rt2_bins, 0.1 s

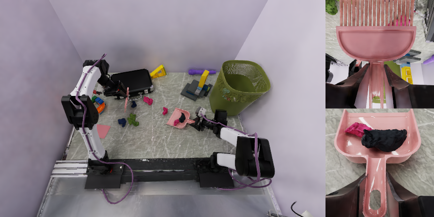R 257 -204 53, 47 77 -43, 86 -50 5, 26. L 391 212 176, 0 -37 -93, 100 -4 1, 22. Camera -122 7 858, 52 -3 -86, -2 -100 2

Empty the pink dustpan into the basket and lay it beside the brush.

0 128 128 128 128 128 128 255 128 128 128 128 128 128 255
